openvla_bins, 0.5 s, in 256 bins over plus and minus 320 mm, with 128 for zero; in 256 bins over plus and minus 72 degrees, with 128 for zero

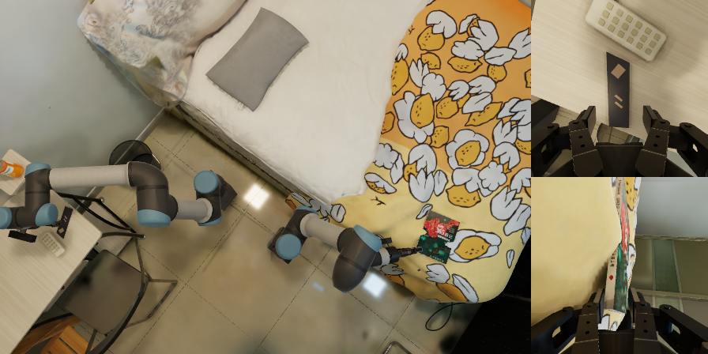R 699 337 1595, 98 -14 17, 14 -23 -96, 28. L -902 185 1451, 0 16 99, -97 -24 4, 54. Camera 1558, 0 -16 -99

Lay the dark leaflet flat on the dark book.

128 128 128 128 128 128 0 128 128 128 128 128 128 161
